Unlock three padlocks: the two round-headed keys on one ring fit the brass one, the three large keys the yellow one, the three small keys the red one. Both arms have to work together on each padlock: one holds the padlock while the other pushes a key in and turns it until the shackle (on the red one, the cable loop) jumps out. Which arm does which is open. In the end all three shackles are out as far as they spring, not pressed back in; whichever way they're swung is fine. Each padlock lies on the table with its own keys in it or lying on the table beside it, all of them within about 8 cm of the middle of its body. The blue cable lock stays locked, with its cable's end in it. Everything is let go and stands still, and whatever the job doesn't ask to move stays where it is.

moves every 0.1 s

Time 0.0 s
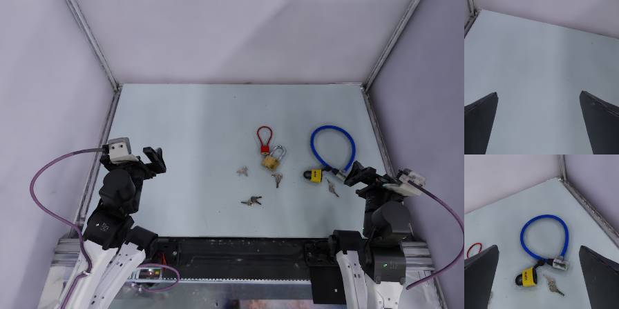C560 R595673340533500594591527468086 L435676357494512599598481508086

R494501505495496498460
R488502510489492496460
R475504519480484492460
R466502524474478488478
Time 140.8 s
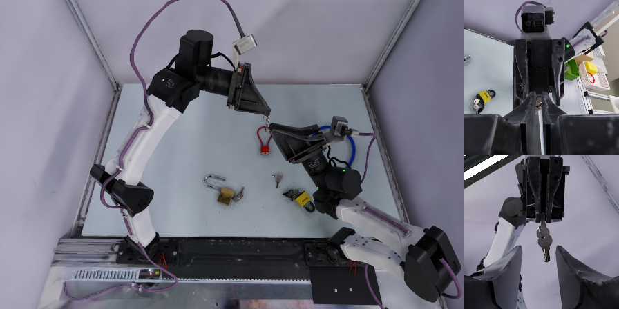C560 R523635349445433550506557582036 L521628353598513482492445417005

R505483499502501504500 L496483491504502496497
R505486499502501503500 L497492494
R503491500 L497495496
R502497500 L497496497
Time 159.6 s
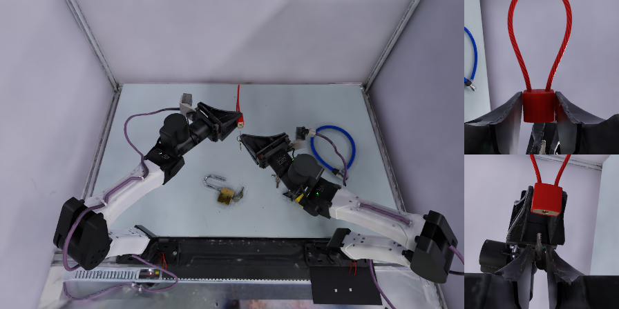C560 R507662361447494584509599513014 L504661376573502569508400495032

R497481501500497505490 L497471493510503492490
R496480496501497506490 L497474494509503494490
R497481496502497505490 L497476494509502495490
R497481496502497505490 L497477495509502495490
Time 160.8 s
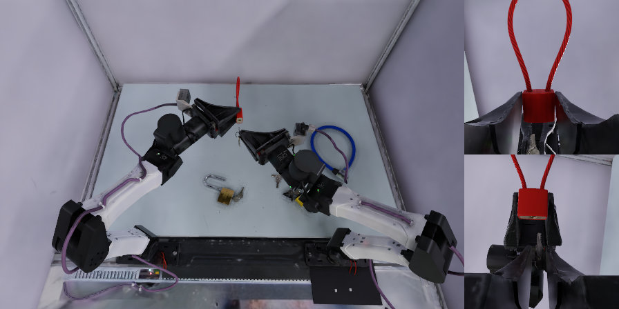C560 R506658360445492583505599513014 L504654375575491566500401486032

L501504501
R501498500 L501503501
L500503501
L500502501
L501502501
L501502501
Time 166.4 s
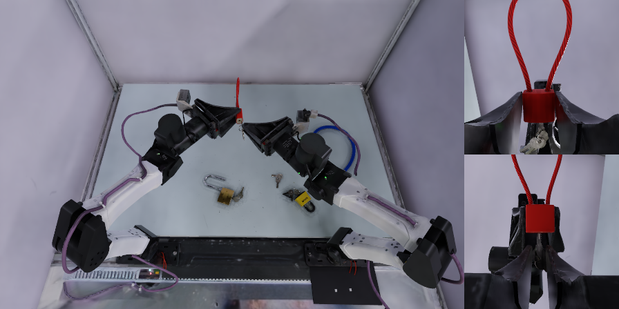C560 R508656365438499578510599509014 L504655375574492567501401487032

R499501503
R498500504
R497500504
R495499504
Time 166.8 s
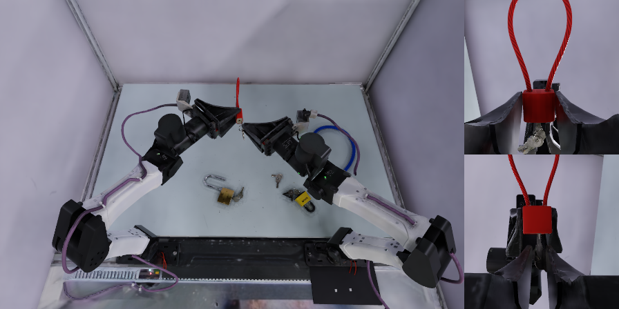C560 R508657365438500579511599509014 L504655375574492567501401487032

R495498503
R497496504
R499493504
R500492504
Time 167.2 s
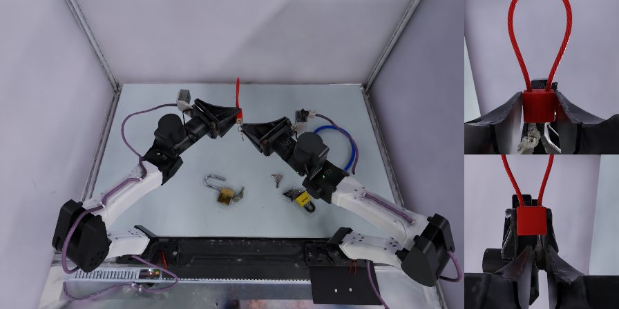C560 R507658366438501578512599508014 L504655375574492567501401487032

R499492503
R499492503
R499492503
R499492503
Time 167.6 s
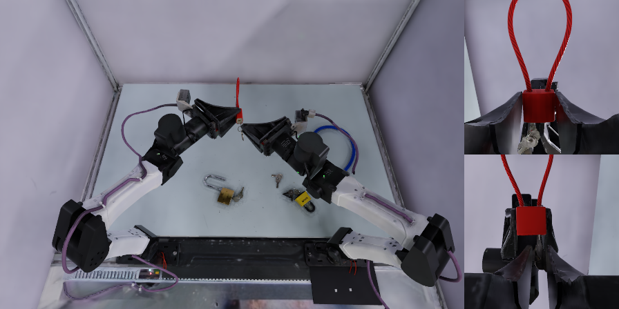C560 R507658366437501578512599508014 L504655375574492567501401487033

R499492503
R500490502502501502490
R501489502502501502490
R501489502502501502490
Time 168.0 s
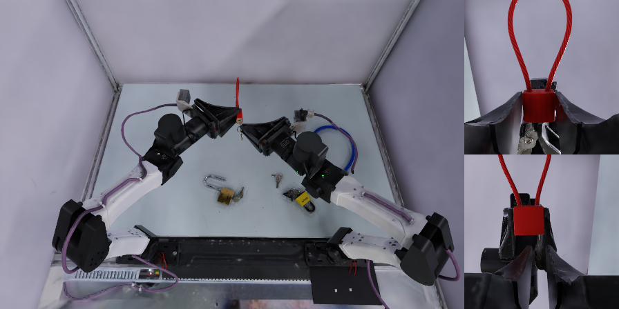C560 R507658366437502578512599508014 L504654375574492567501401487033

R501490502502501502490
R501492502502501502490
R502494502
R502496502 L501501499
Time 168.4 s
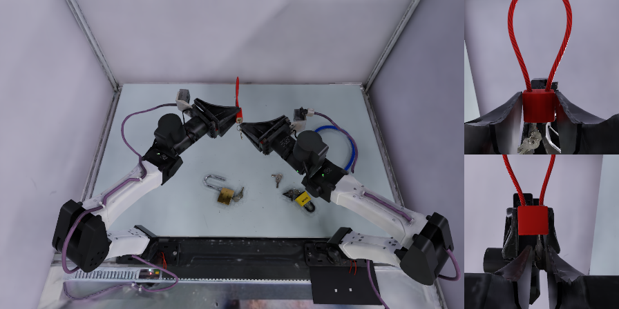C560 R506657366437501577511599508014 L504654375574492567501401486033

R502496501 L501501499
R502496501 L501501499
R502496501 L501501499
R502497501 L501502498
R502497501 L501502499
R502498501 L501502499
R502498501 L501503499
R502498501 L501503499
R502498501 L501503499
R501498501 L501503499
R501498501 L501503499
R501498501 L501503499
R501498501 L500503499
R501498501 L500503500
R501498501 L500503500
R502499498 L501503499
R502499495 L501503499
R502500494 L501503499
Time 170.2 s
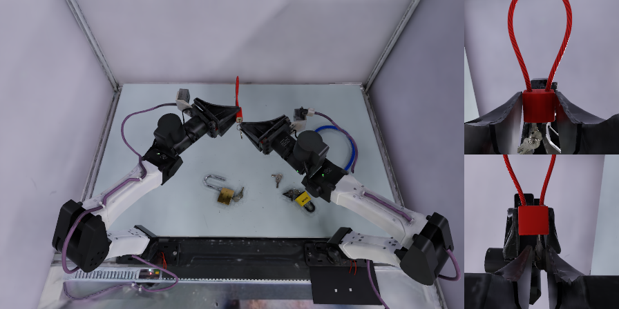C560 R506657366437500578510599509014 L503653375574491567501401486033

R503500491 L500503500
R503502488 L500504500
R503503487 L500505500
R501504489 L500506500
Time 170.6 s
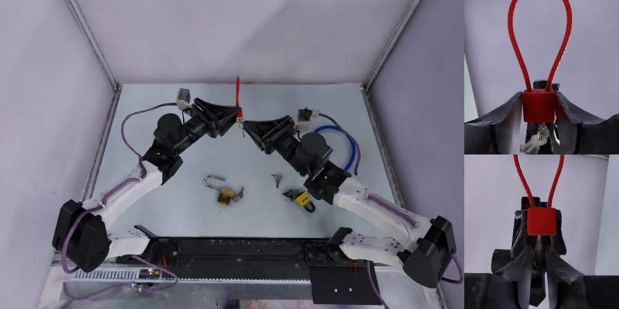C560 R509653365440495580508599512014 L504654375575491566500401486033

R498511491498498498490 L500504501
R493522492495496495490 L499501502
R489529491493494493490 L497497504502497499490
R487531489493492492490 L496496505502496498490
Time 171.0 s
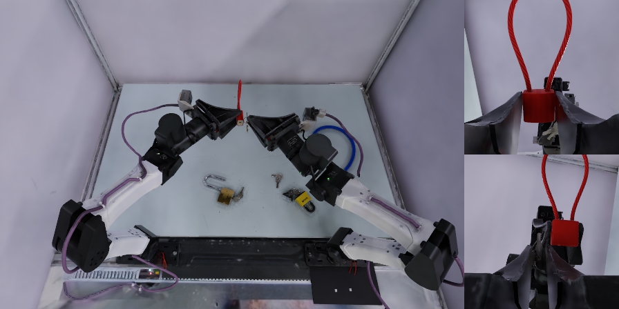C560 R511649366444490582504599515014 L504655374576494564502401488033

R487530489493492492490 L496495505502496498490
R489529491493493493490 L497495504502497498490
R492523493495495494490 L498494503502498498490
R495515496496497496490 L498494502502498498490
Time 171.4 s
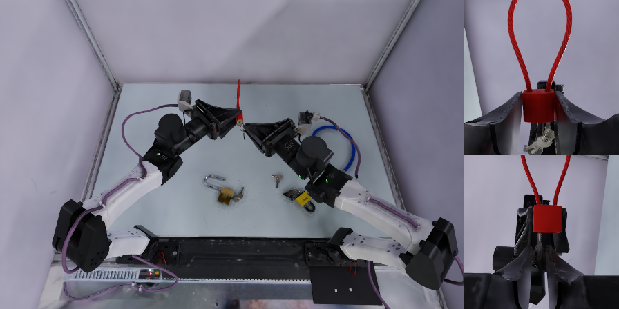C560 R508655363440497580509599510014 L504655374575493566502401488033

R497507498498498498490 L499496501
L500497501
R500498501
R501497502
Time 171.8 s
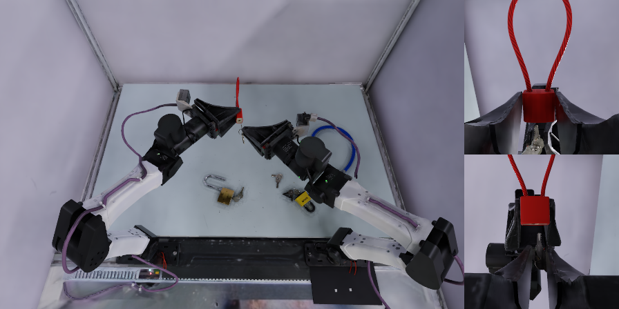C560 R508657363438500578511599509014 L504654375574491567501401486033

R501497502
R501497502
R501497502
R501497502
R501497502
R501496502
R501496501
R501496501
R501496501
R501496500
R501496500
R500496500
R500496500
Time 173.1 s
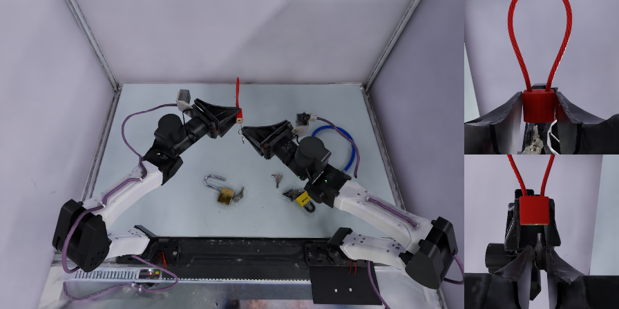C560 R507657363438500578511599509014 L504654375574492567501401487033

R500497499
R500497500
R500498500
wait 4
R499498502501499500490
R498497504501497500490
R498497507501496499490
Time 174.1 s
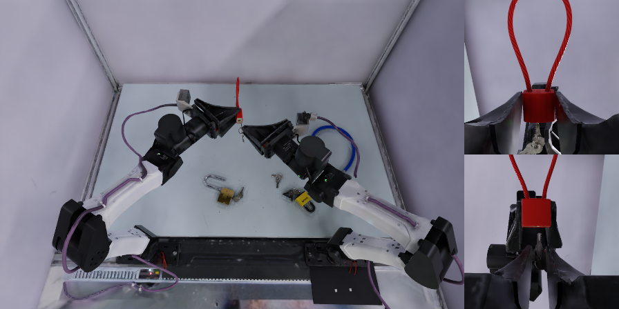C560 R508657364438499578510599509014 L504654375574492567501401487033

R496496508502495499490
R496495503502495499490
R495496499502496499490
R497496497502497499490
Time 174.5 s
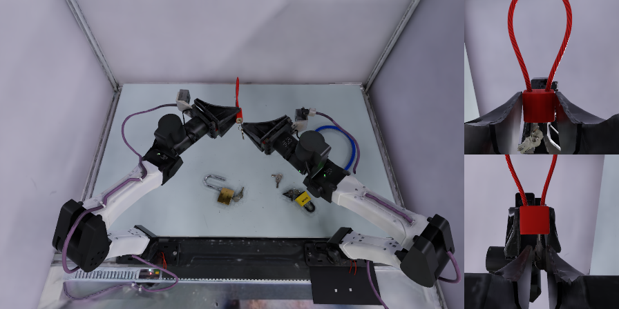C560 R507657366436500577510599509014 L504654375574492567501401487033

R498496498
R498496499
R498496499
R499497499
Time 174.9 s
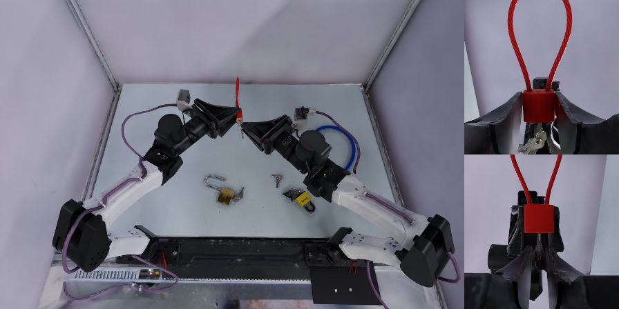C560 R507656365435499576510599510014 L504654375574492567501401487033

hold
hold
hold
hold
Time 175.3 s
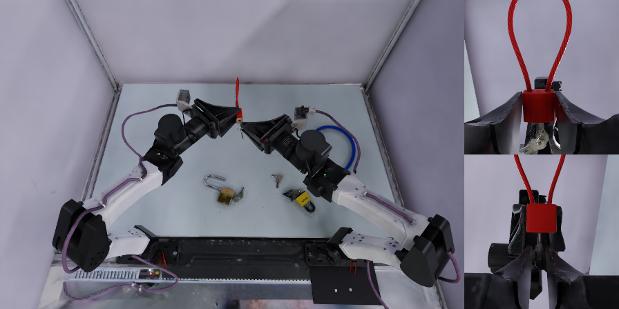C560 R507656365434498575511599511014 L504655375574492567501401487033

hold
hold
R500502502499500500490
R501502503498500500490
R501503502
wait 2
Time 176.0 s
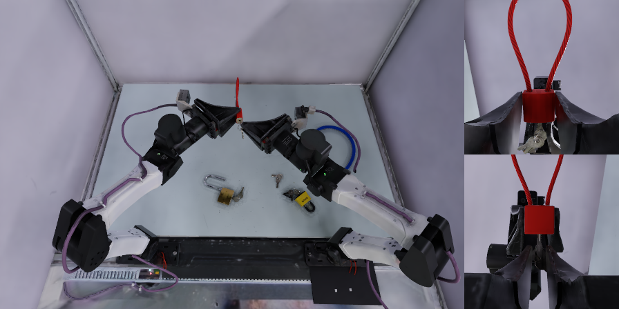C560 R507656366434499575511599511014 L504654375574492567501401487033

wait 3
R498501499
R496500498
R497501498
R498501499
R498501499
R498501499
R498501499
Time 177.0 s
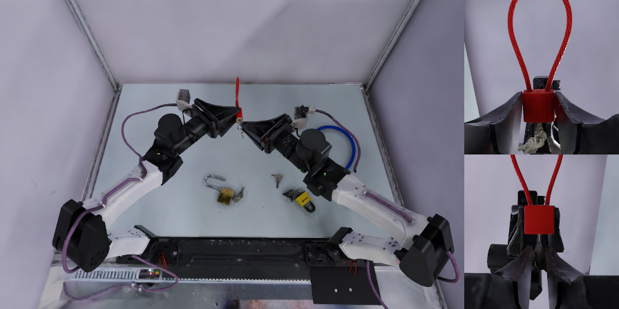C560 R507656366434499575510599511014 L504654375574492567501401487033

R498501499
R499502500
hold
hold
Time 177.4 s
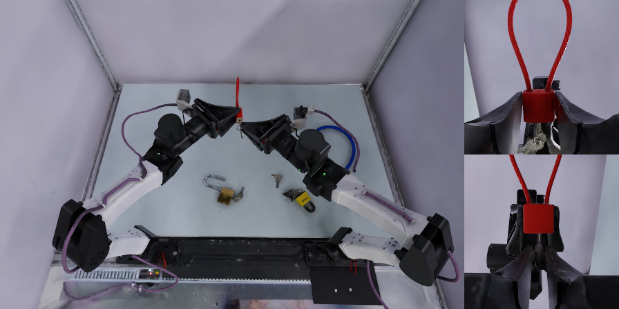C560 R506656365434500575511599510014 L504654375574492567501401487033

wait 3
R500500500
R500499501
R500499502
R499499503
R499499504
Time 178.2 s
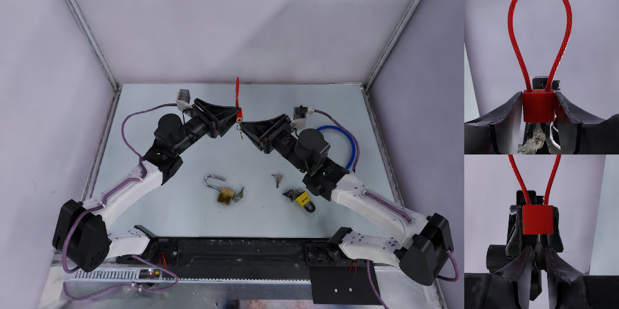C560 R506656366434500575511599510014 L504654375574492567501401487033

R498499504
R498499504
R498498504
R500497504
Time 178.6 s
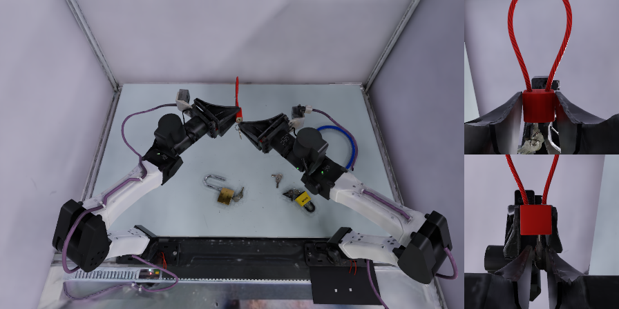C560 R505657366434501575511599509014 L503654376573492568501401487033

R502496505
R502497505 L500501498
R503497505
R502497504
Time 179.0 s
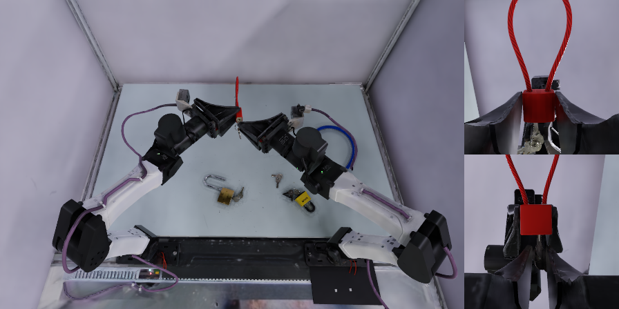C560 R505657366433501574511599509014 L503654376573492567501401487033

R502496504 L501500498
R502496504 L501501498
R502496503 L501500498
R503496503
R503497504
R503497503
R503497503
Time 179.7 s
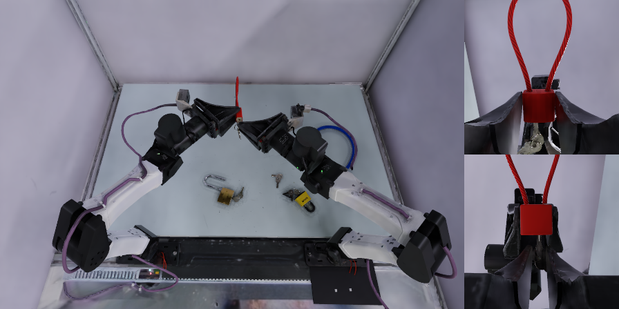C560 R504657366433501574511599509014 L503654375573492567501401487033

R503497503
R503497503
R503497503
R503497500
R504498497
R504498495
R504499493
R505499490
R504501489
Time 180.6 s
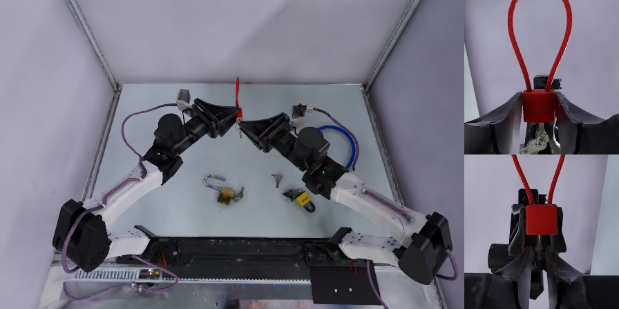C560 R506655366433499574510599510014 L504654375574492567501401487033

R503505491
R502509494
R500511495 L498501502
R500512495498501498490 L498501502
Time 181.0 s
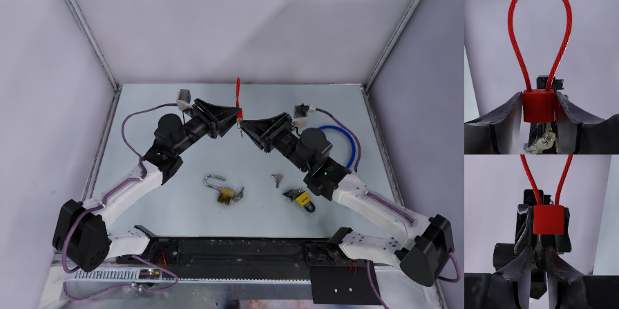C560 R506653365434498575509599511014 L504654375574491566501401487033

R500512495 L499501501
R500512495
R499511495
R497509495498498498490 L498501502
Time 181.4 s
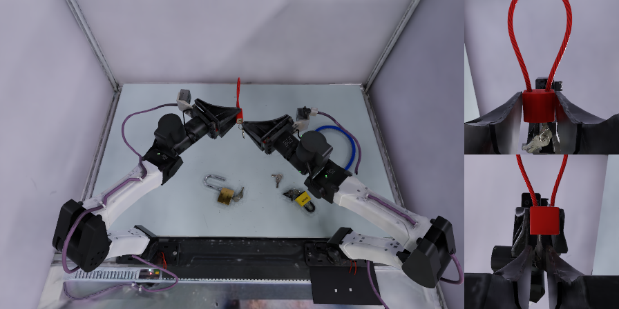C560 R508655365437498578510599510014 L504654375575492566501401487033

R495507495498497498490 L498500502
R495505495499496499490 L498500502
R495504495499496499490 L498500502
R496504496499497499490 L498500502
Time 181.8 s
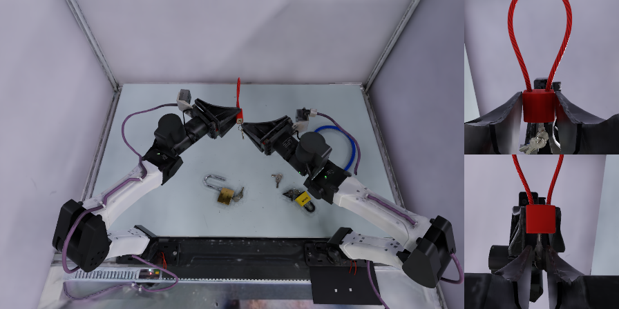C560 R507656365437499577510599510014 L504654375575492566501401487033

R497503497 L498500502
R497503498
R498502499
R499502499
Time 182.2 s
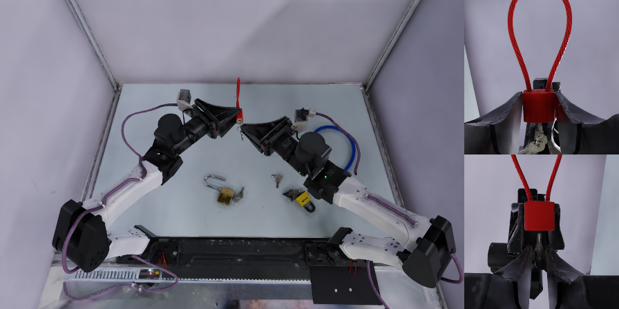C560 R507656364435499576511599510014 L504654375575492566501401487033

hold
hold
hold
hold
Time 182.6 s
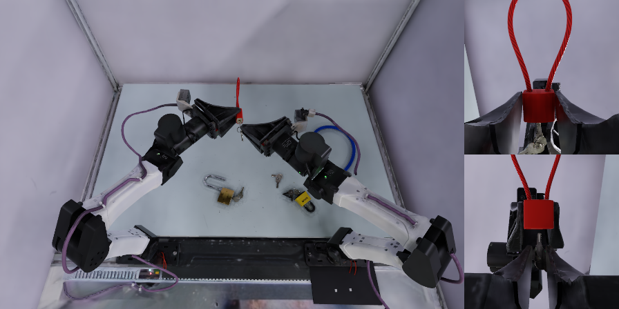C560 R507656364435500576511599509014 L504654375574492566501401487032

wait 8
R503499502500501500490
R506499503501502500490
R506499503
R508499503501503501490
R510496503502504501490
R510494503502504502490
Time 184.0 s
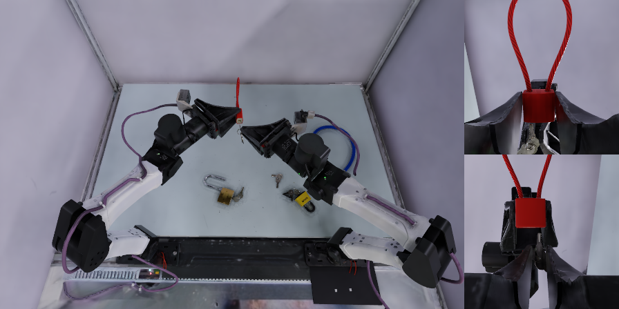C560 R507658364435501576512599508014 L504654375574492566501401487032

R510491503503504502490
R508490503503504502490
R507491503502503502490
R507491504502503502490
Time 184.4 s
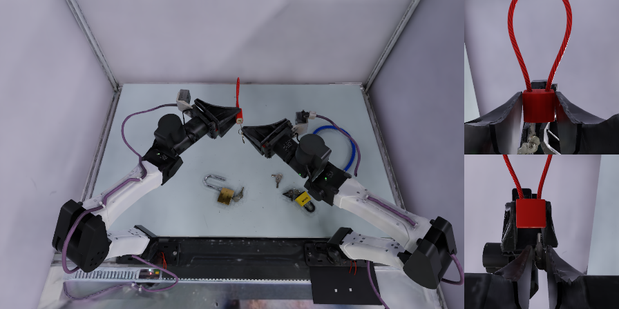C560 R507658364436501577512599508014 L504654375574492566501401487032

R507491504502503502490
R506492502502502502490
R504493502502502501490
R502494501
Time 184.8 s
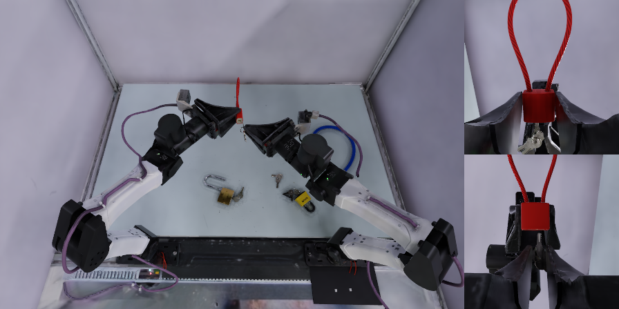C560 R509657364437500578511599509014 L504654375574492566501401487032

R500497501
R500497501
R499497500
R499497500
R499497500
R500497500
R500497500
R499497500
R499498500
R499498500
R500498500
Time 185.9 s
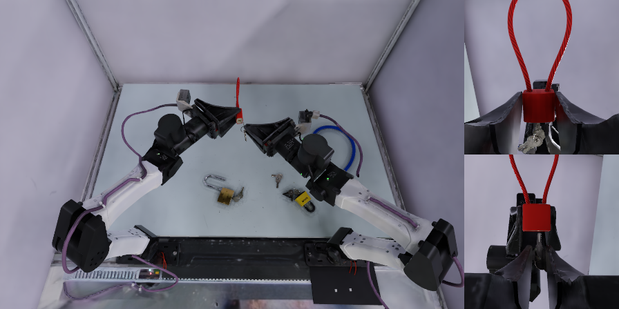C560 R509657364438499578511599510014 L504654375574492566501401487032

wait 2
R497498501
R495497501501499501490
R495497501
R497498501
R499497500
